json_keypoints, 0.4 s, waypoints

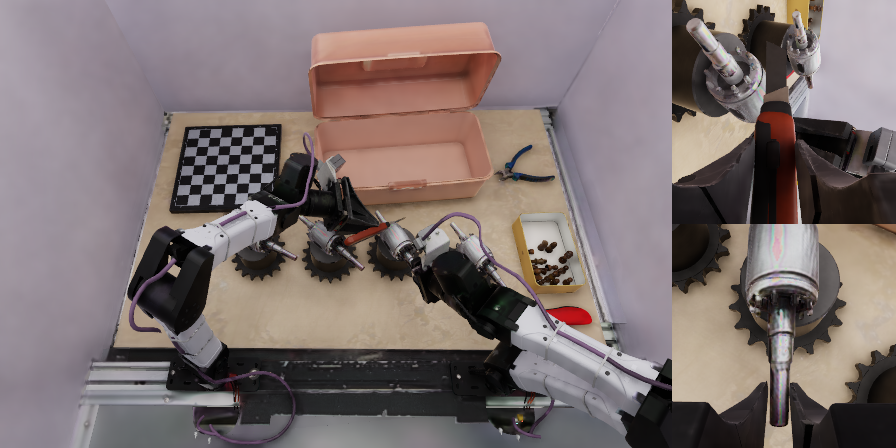R 199 -141 96, 68 39 -62, 52 -86 2, 16. L 288 -29 164, 14 -89 -44, 1 -44 90, 31. Camera -145 12 977, 47 3 -88, 2 -100 -3
{"right": {"points": [117.2, -187.5, 170.9, 189.5, -125.1, 96.1, 208.0, -156.0, 96.9]}, "left": {"points": [271.6, 77.4, 216.4, 288.8, -40.4, 186.7, 288.0, -18.0, 141.1]}}

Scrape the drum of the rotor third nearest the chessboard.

{"right": {"points": [117.2, -187.4, 171.0, 193.5, -131.9, 96.3, 203.9, -149.0, 96.8]}, "left": {"points": [271.3, 78.6, 217.3, 285.5, -33.8, 176.5, 285.7, -25.4, 158.3]}}
